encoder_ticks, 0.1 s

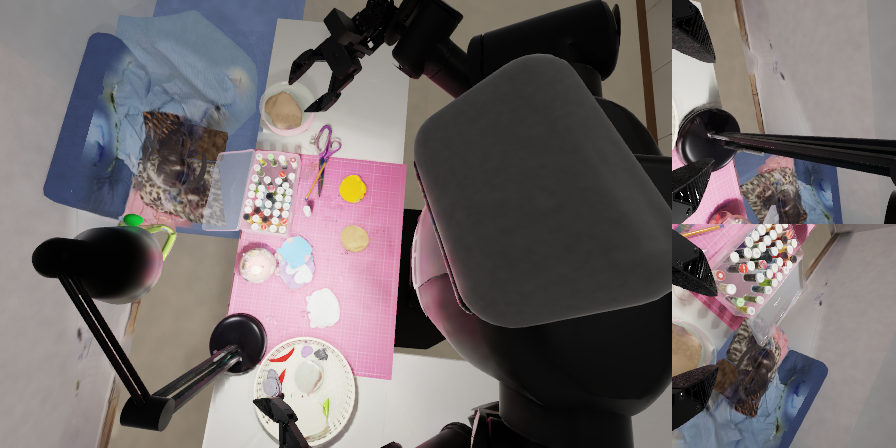R joints 27 -10 -39 -136 13 31 71, 352 -371 203, 72 36 -60, 56 -80 20, 70. L joints 19 10 28 -154 -14 74 -56, 380 331 238, 78 -23 -58, -28 -96 0, 92. Camera 225 61 882, 2 -19 -98, -100 -8 0
2352,1929,1608,497,2192,2401,2852,70,2260,2166,2363,296,1885,2893,1414,92

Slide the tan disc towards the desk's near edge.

2397,1913,1628,487,2179,2371,2818,69,2260,2166,2363,296,1885,2893,1414,92
